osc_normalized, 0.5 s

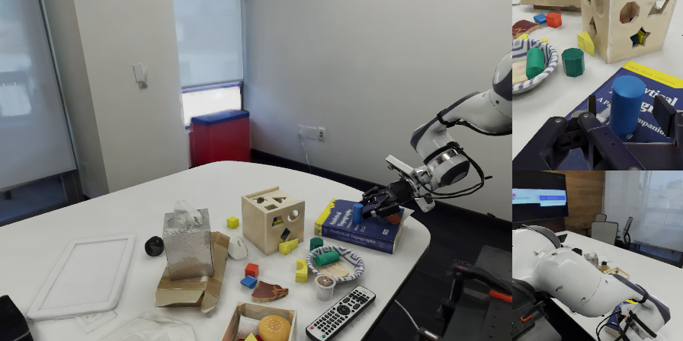R 519 -400 84, 61 69 -39, 75 -66 -1, 57. Camera 154 534 599, 60 -71 -36, -77 -64 -2

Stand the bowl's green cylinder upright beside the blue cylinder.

[-0.125, -0.090, 0.260, -0.068, 0.054, 0.013, -0.32]
